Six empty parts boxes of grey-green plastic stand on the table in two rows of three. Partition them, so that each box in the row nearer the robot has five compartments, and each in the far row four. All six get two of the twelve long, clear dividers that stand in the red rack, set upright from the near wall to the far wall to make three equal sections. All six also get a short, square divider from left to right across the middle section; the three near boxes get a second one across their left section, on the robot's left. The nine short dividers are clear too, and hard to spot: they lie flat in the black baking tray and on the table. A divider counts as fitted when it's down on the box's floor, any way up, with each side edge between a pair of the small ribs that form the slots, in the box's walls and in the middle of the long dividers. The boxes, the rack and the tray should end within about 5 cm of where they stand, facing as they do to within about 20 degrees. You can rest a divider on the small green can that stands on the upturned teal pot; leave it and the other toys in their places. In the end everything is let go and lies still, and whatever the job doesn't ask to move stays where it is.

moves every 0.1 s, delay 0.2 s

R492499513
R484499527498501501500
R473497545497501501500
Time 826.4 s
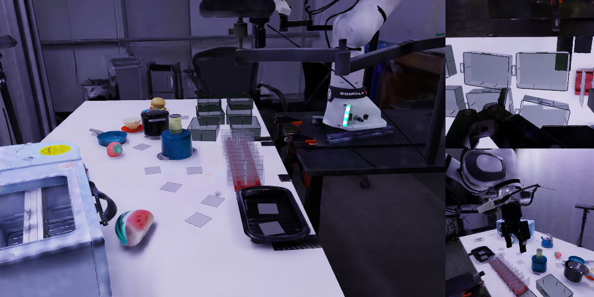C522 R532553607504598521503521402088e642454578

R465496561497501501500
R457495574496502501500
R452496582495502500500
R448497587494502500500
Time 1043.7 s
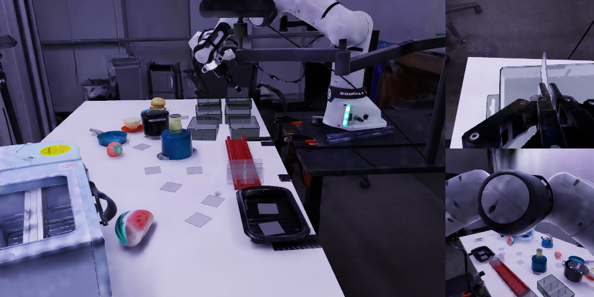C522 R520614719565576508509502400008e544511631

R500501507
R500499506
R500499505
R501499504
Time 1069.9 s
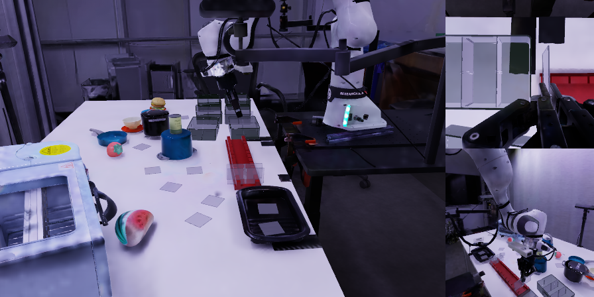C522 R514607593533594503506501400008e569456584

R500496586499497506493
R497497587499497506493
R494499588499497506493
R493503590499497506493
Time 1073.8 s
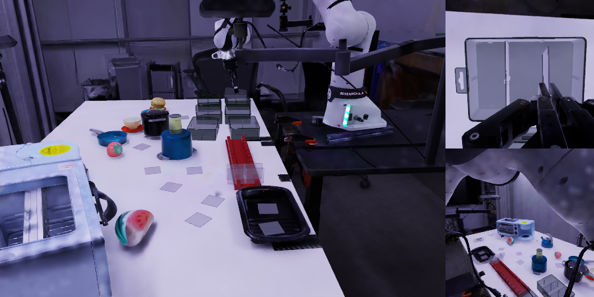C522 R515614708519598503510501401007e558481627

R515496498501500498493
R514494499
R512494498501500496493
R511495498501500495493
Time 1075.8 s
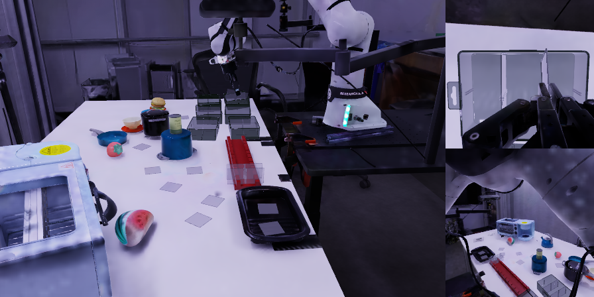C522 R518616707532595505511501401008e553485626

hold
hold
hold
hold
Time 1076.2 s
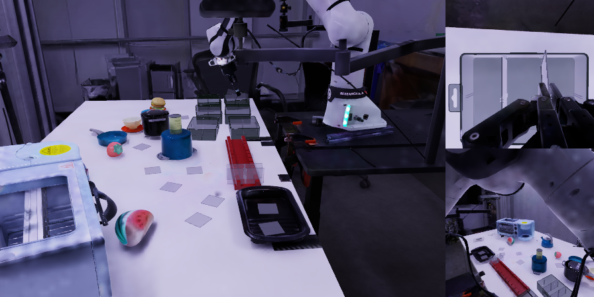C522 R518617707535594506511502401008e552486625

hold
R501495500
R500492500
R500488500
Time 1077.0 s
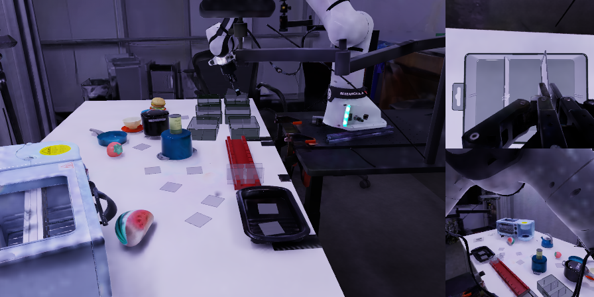C522 R518616708535593506510502401008e552486625

R502475496
R502474496
R503474495
R503478495
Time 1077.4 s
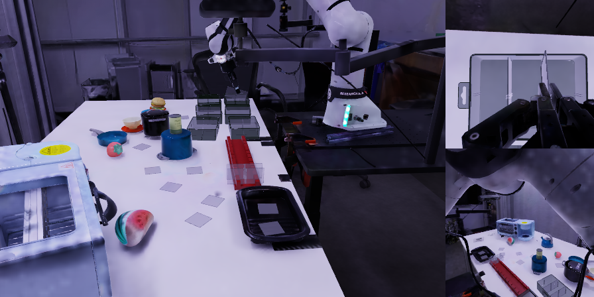C522 R518613709536593506510503401008e552486625

R503482494
R503485494
R504487494
R504487494
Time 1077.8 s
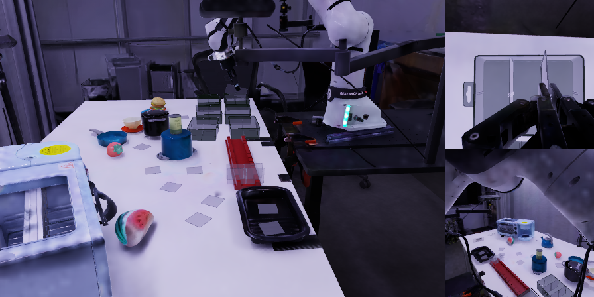C522 R517610709536593506510503401008e553484624

R504488494
R504491494
R503496495
R502499496
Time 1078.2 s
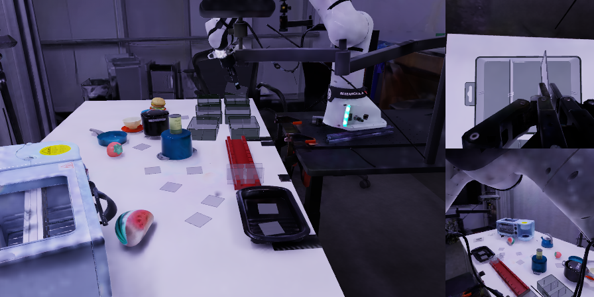C522 R518608709536593506510503401008e554483624

R501502499
R500503501
R499503502
R498502503
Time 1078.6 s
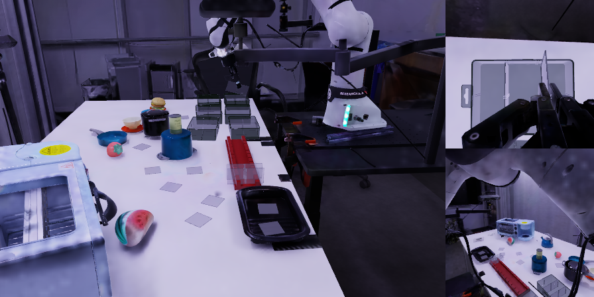C522 R519607707536593505510502401008e555481623

R498502503
R497502503
R497502503
R497502503
R498502503
R498502503
R499502502
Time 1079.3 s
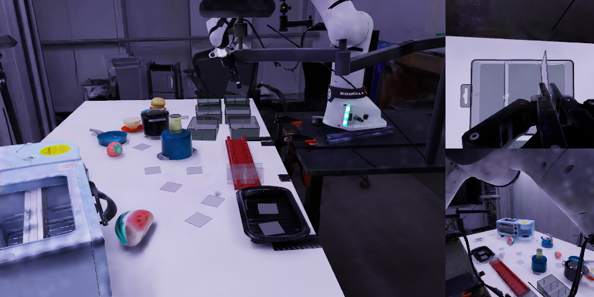C522 R519607707536593505511502401008e555481623

R499502502
R499502502
R499502502
R499502501
R499501501
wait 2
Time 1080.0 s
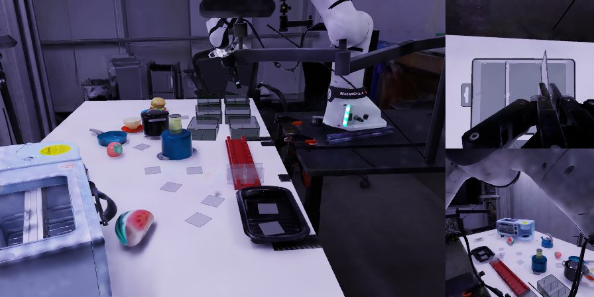C522 R518607707535593506511502401008e555481623

hold
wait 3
R497500499500501496493
R492499499501502492493
R489501498501503488493
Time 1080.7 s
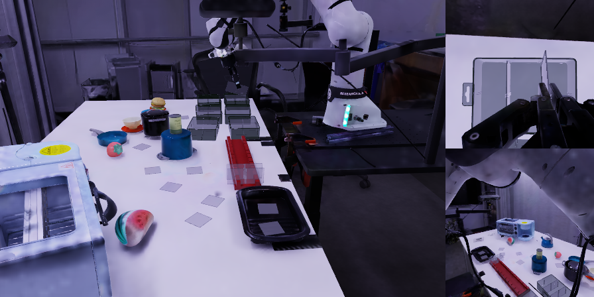C522 R518607708535593506511502401008e554482623

R487503497502503486493
R489504498502503488493
R493506500502502491493
R498507502502502494493
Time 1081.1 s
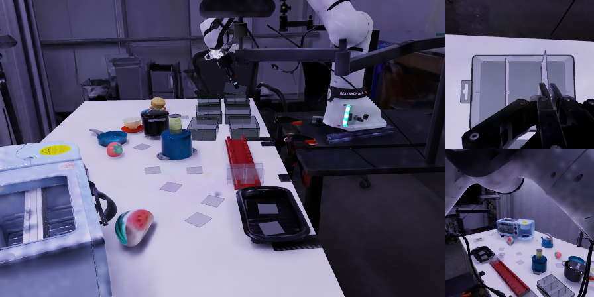C522 R515608707542590505510501400008e551486624

R502505502502502496493
R503504501502502496493
R503504500502502497493
R502504500502502497493
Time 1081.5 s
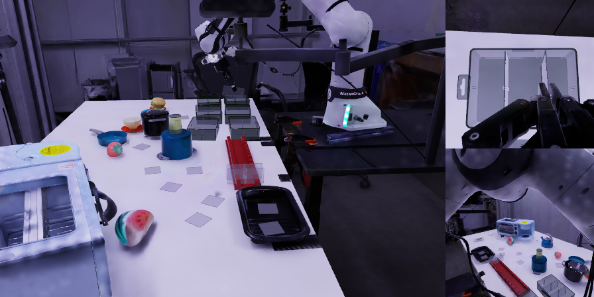C522 R514611707546589505510500400008e548491624

R502502500502502497493
R501500500502502498493
R501498500502502498493
R501497500502502498493
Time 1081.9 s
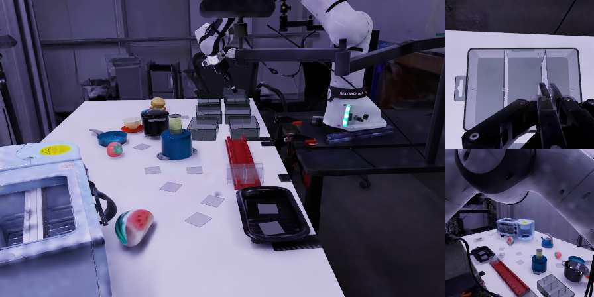C522 R514613707547588505510500400008e548492625

R501496500502502498493
R501497500502502498493
R502497499
R502498499
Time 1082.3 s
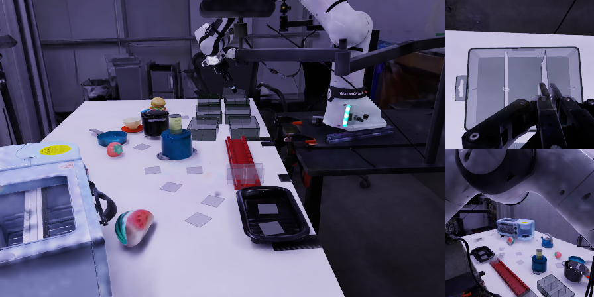C522 R514613707547588505509501400008e548492625

R501498499
hold
hold
hold
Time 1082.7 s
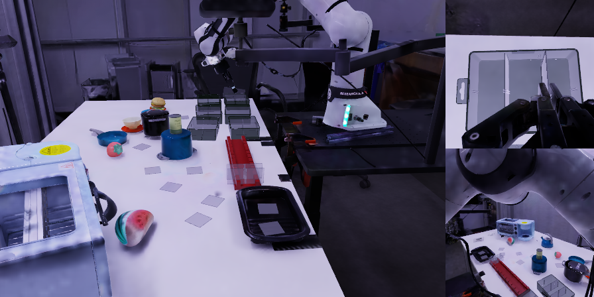C522 R514612707548588506508502400008e547492624

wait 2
R503501500
R506501500
R509502500
R511502500
R510502499
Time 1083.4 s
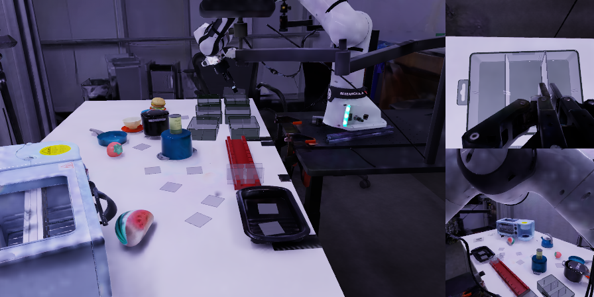C522 R515612708549587506508502400008e547493624

R510502498
R510502498499498501493
R511502498
R509502498
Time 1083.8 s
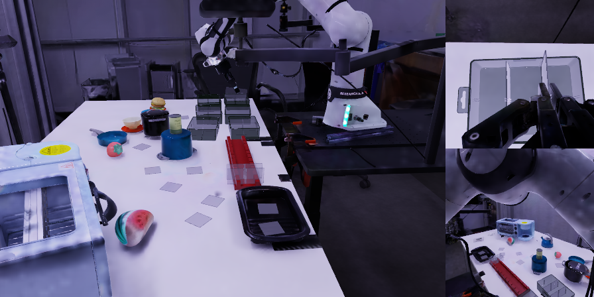C522 R517612708550586506507502400008e547493624

R507502498499498501493
R504502498500498500493
R502502498500499498493
R501503497500499496493
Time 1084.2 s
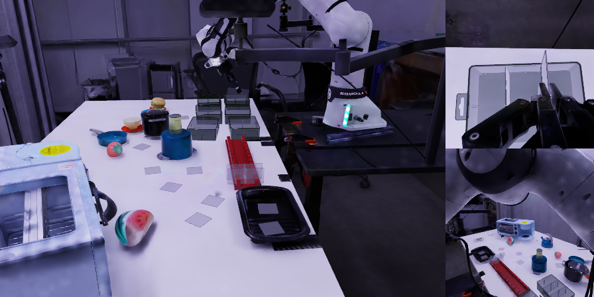C522 R519613708552586506507502400008e547493624

R500504497500499494493
R497505499500499492493
R495505500501500491493
R494506502501500491493
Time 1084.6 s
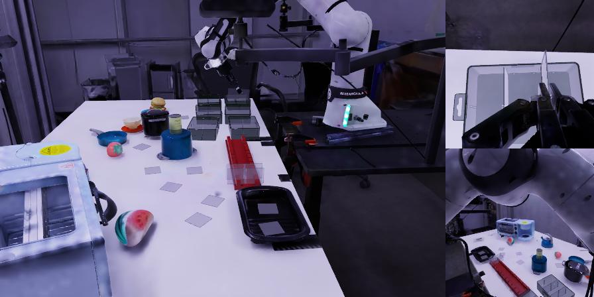C522 R520613707555583506509502400008e546494624

R494508503501500494493
R495509503501500497493
R497507504
R499503503
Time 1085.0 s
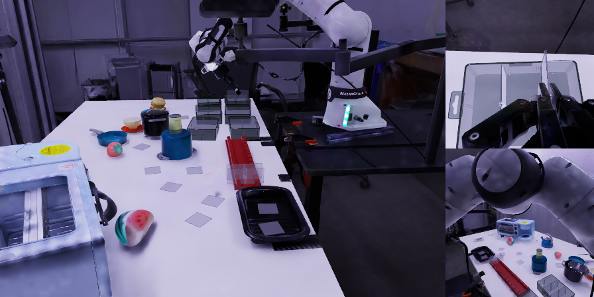C522 R518615707562579507509502400008e544500624

R500501502
hold
hold
hold
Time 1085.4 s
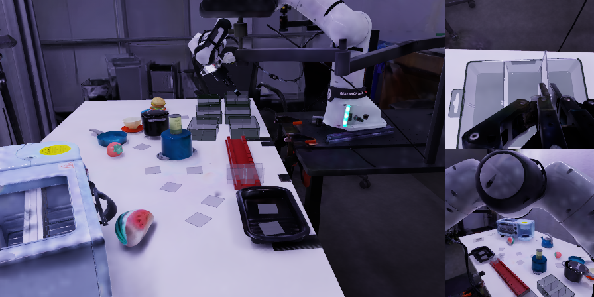C522 R518616708562578507509502400008e543502625

hold
R500503500
R500506500
R500506500
R500506500
R500504500
R499503500
R499502500
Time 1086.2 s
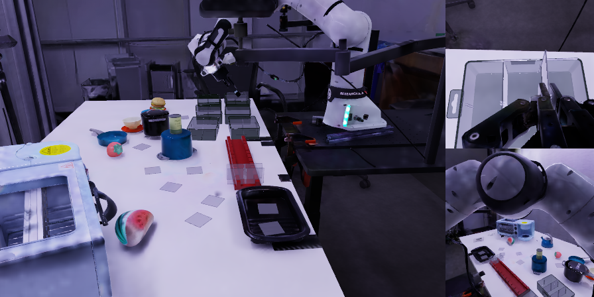C522 R519617707563578507509502400008e543503625

R499502500
R499502500
R499502500
R499502500
R499502500
R498502500
R498502500
R498502499
R498502499
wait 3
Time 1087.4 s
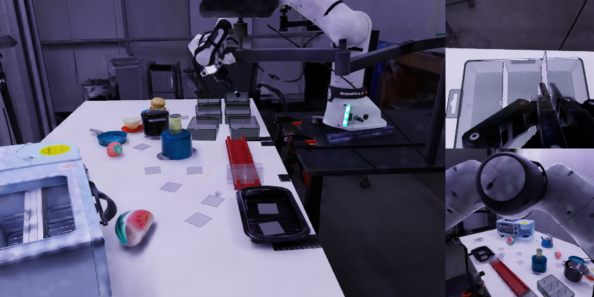C522 R518617708562578507509502400008e543503625

hold
R500502500
R499505501500499501493
R498508501
R498509501
R498509501
R498509500
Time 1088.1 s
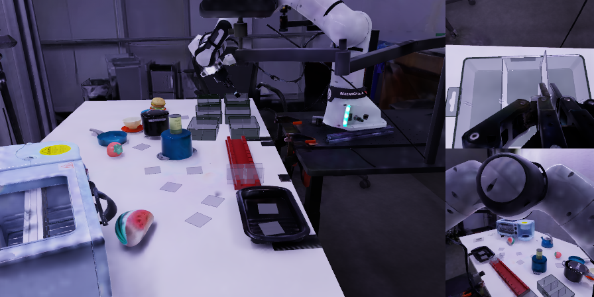C522 R518619708561579508509502400008e543503625

R498509500
R498507501
R498507501
R499508501
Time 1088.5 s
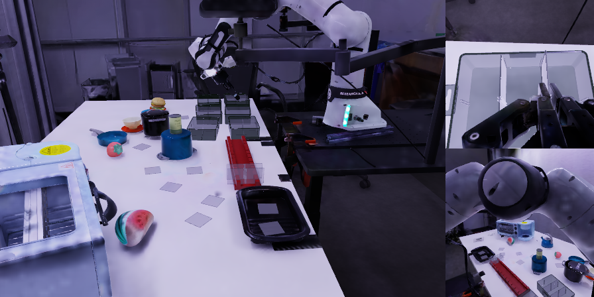C522 R518622707561579508510502400008e542505626

R499509500
R499507500
R499504501
R499504501
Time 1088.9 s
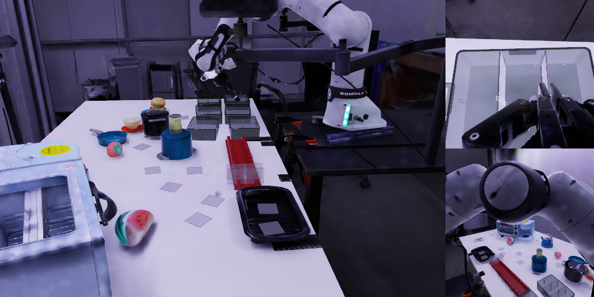C522 R518624707561579508510502401008e542506626

R499504501
R499504501
R499504501
R499504500
R499504500
R499504500
R499504500500500499515
R499504500500500499515
R500504499500500499515
R500501499500500499506
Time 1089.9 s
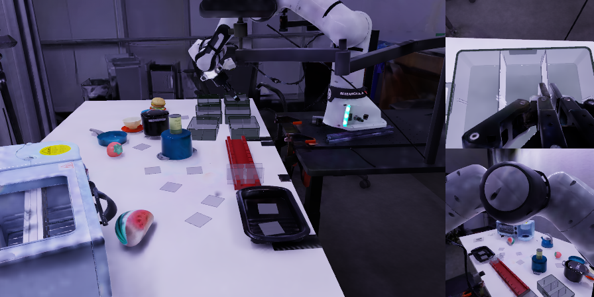C522 R518624708561579508510502401012e542507626

R500498499
R499495500
R500494499
R501495499
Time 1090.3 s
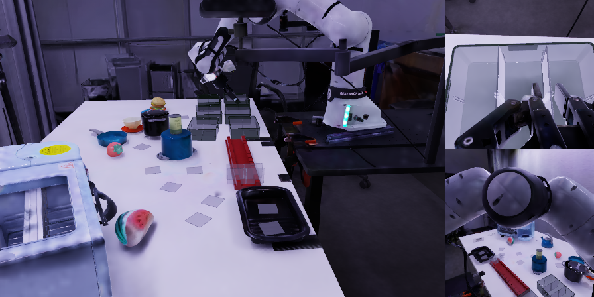C522 R517626708562578508510503401022e542508626

R503495498
R503496498
R503496498
R502489498
R502483499
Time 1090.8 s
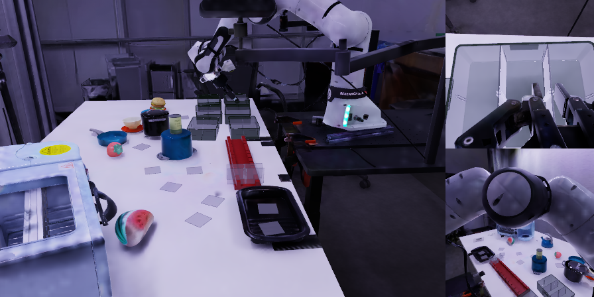C522 R517626708562578508510503401022e542508626

R501474499
R502467499
R503465486
R504465474499499501500
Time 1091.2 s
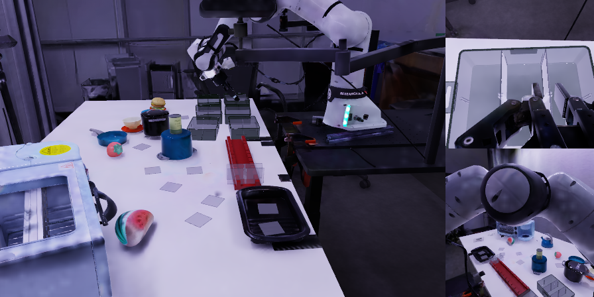C522 R517622708562578508509503400022e542506626

R505475452
R506484434
R506492417500499502500
R506498407500498504500
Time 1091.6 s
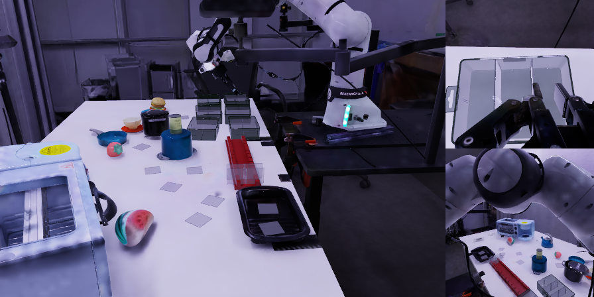C522 R516613702561579506508502400022e543498622

R507499402500499505500
R509497401500499505500
R509496401500499506500
R509496402500499507500
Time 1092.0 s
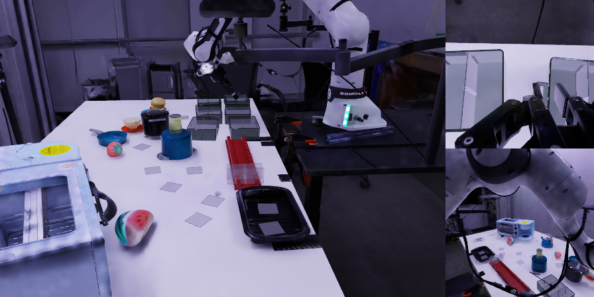C522 R514613677561579506508501400022e544485611

R509496402500500507500
R509496403500500508500
R508497404500500508500
R508497405500500508500
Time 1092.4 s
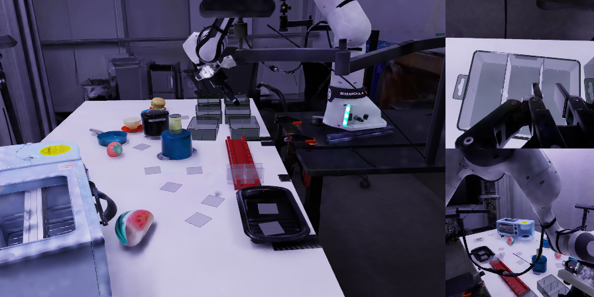C522 R514613648558581506508501400022e548475601

R508497406500501508500
R507497407500501507500
R507497409500501507500
R506498410500500507500
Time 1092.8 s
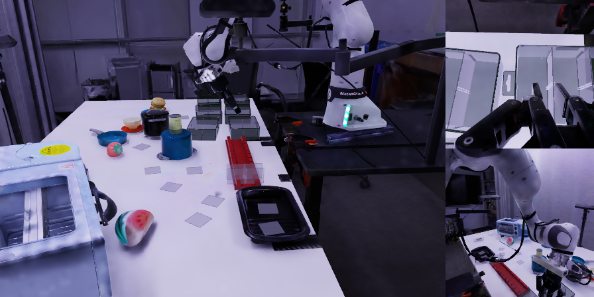C522 R514612619554584505508501400022e553467591

R506498410500500508500
R505498411500501508500
R505498411500501507500
R504498412500501507500
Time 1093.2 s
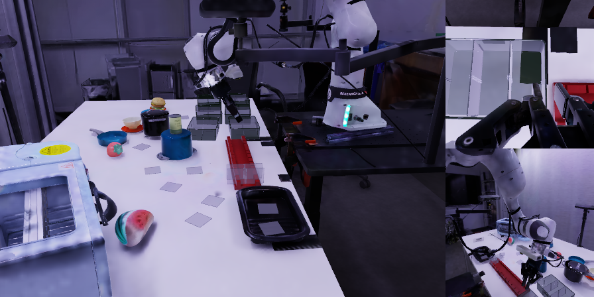C522 R514612590550587504507501400022e557464583

R504499413500501507500
R503500413500501507500
R503500414500501507500
R501500413500501506500
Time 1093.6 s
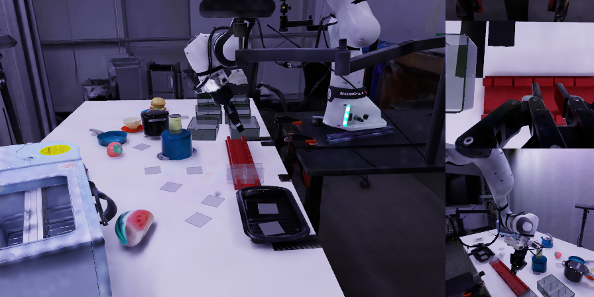C522 R514612562545589504506501400022e559462576

R499501416499501506500
R497503418499501505500
R496506425499501504500
R495509430500501503500
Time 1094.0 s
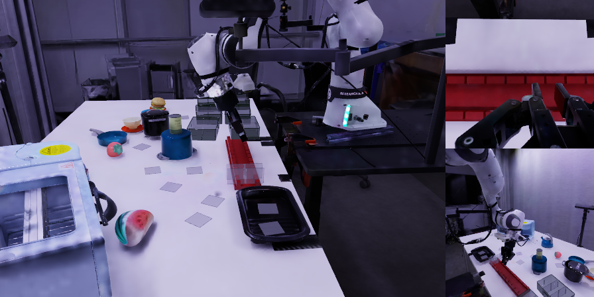C522 R515610535541591503506501400022e561462568

R494511439
R494512445500501502500
R495515456
R496517464
